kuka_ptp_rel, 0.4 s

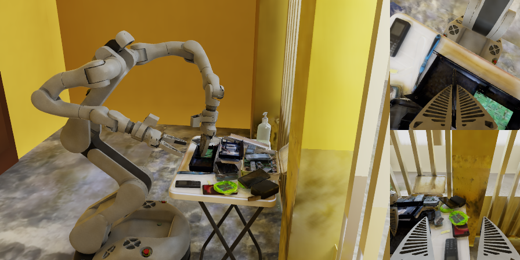R joints -127 2 9 -163 6 -18 6, 338 -256 196, 93 1 -38, 1 -100 -1, 119. L joints -49 21 123 -94 -19 -1 -60, 409 -6 66, -16 -8 -98, -45 89 0, 6. Camera 544 -1769 843, -9 93 -34, 100 10 0

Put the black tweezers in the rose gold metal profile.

L: PTP_REL {A1 -5.92, A2 5.52, A3 -1.38, A4 -3.82, A5 -5.77, A6 4.92, A7 -3.27}
L: GRIP(0.8)
